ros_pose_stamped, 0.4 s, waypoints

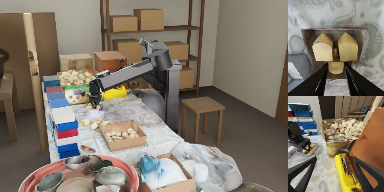R 400 -215 196, 93 0 -37, 1 -100 3, 99. L 550 8 33, 1 0 -100, -26 -96 0, 42. Base. Camera 387 1969 816, -9 -94 -34, -100 9 0
right_pose: {position: {x: 0.4000, y: -0.2149, z: 0.1961}, orientation: {x: 0.828, y: 0.011, z: 0.561, w: 0.009}}
right_gripper: {position: 0.0993}
left_pose: {position: {x: 0.5502, y: 0.0083, z: 0.0328}, orientation: {x: -0.991, y: 0.133, z: -0.003, w: 0.002}}
left_gripper: {position: 0.0416}
base: {forward: 0.0000, left: 0.0000, turn_left: 0.000}

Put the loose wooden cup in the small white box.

right_pose: {position: {x: 0.4000, y: -0.2148, z: 0.1961}, orientation: {x: 0.827, y: 0.011, z: 0.562, w: 0.009}}
left_pose: {position: {x: 0.5486, y: 0.0080, z: 0.0853}, orientation: {x: -0.989, y: 0.149, z: -0.008, w: 0.004}}
left_gripper: {position: 0.0412}
